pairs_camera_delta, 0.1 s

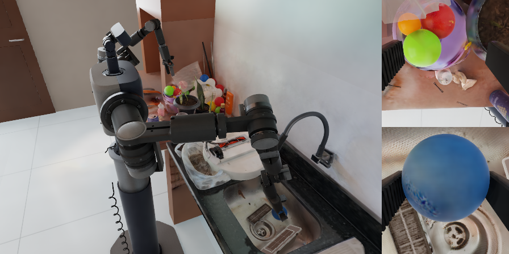R 413 406 1164, 39 64 66, 30 59 -75, 67. L -136 -357 1685, 24 85 47, 45 34 -83, 72. Camera 902, 0 -83 -56

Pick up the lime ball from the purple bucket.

R: rotation rx=+0.0 ry=-0.1 rz=+0.0 grip=-5 | L: position x=-10 y=+51 z=+48 rotation rx=+4.7 ry=-2.0 rz=+9.4 grip=+3
